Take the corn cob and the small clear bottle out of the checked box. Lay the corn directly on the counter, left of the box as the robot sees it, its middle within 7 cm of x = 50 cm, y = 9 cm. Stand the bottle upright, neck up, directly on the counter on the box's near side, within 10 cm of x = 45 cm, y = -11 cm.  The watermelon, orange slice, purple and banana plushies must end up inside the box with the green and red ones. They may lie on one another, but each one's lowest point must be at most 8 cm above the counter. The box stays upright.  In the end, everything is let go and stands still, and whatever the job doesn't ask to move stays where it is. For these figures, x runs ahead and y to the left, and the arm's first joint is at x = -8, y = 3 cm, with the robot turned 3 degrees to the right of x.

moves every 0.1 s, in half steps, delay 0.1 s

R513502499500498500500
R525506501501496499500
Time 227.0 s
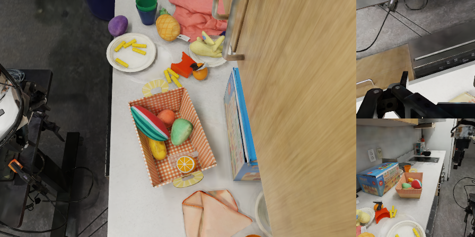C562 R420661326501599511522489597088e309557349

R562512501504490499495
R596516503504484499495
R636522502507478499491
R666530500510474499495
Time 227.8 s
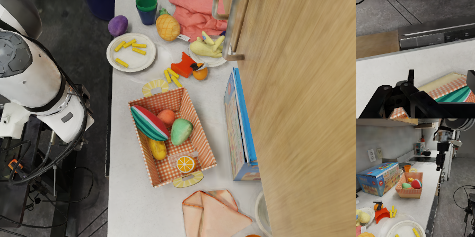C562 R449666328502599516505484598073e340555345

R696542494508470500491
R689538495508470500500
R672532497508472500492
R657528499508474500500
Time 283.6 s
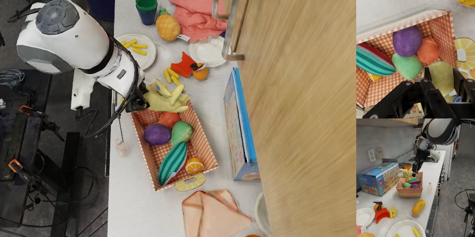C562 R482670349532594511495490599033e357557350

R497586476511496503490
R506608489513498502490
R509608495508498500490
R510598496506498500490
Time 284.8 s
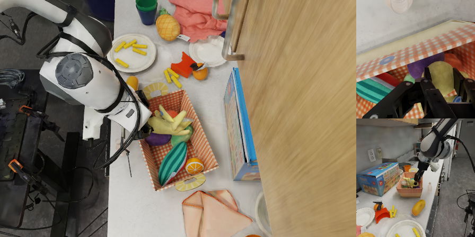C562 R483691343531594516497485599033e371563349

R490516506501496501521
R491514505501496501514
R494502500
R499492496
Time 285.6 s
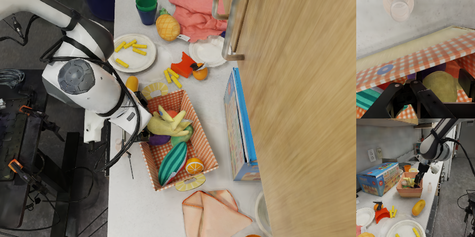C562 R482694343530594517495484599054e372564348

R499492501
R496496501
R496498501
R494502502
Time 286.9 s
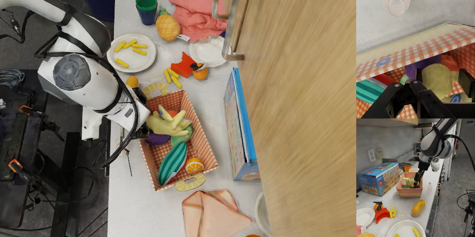C562 R482689344531593518494483598054e368561348

R431382470480516504509
R404400470467526508521
R385418476457532509513
R389440481458532507520
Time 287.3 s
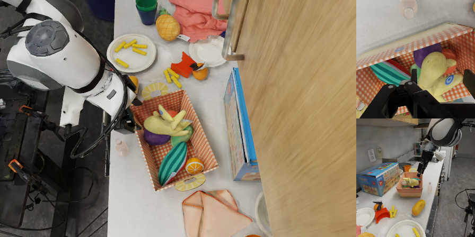C562 R474673340529596505500494600071e353556349

R402452483461530505510
R429466483473524503511
R451474482479520500500
R477486483487514501500
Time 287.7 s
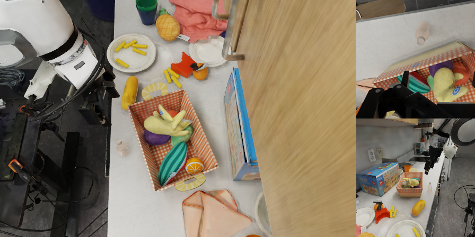C562 R460666339525596485512512599087e337554351

R491492487492508500500
R501496489494506500500
R505498490494504500500
R505498490494504500500
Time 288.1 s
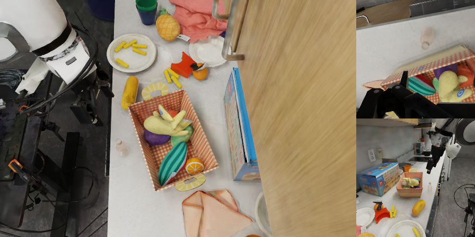C562 R458665338525595482515514598088e334554351

R506498492496504498500
R506498495
R506498498
R506498498
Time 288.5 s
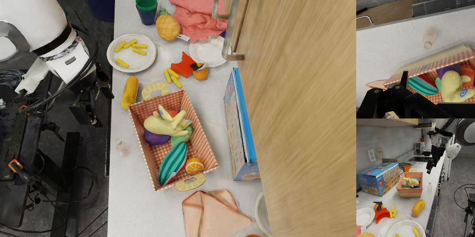C562 R458665337525595480517516597088e334554352

R506498500
R506498500
R506498500
R506498500
hold
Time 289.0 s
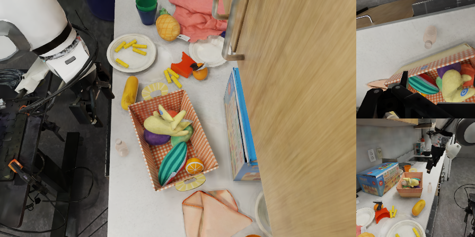C562 R458664337525595480517516597088e334554352

hold
hold
hold
hold
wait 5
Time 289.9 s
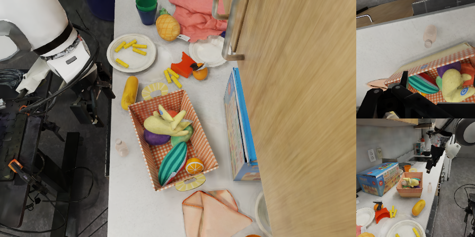C562 R458664337525595480517516597088e334554352

hold
hold
hold
hold
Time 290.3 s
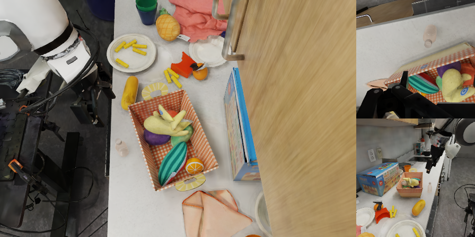C562 R458664337525595480517516597088e335554352

hold
hold
hold
hold
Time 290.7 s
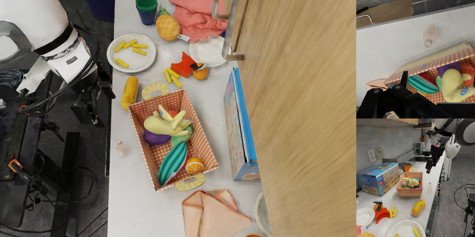C562 R458664337525595480517516597088e335554352

hold
hold
hold
hold
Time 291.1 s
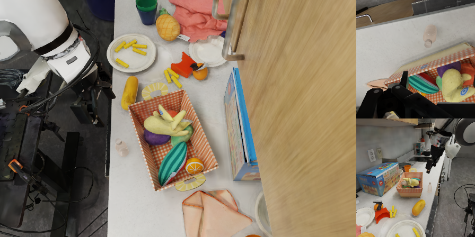C562 R458664337525595480517516597088e335554352

done
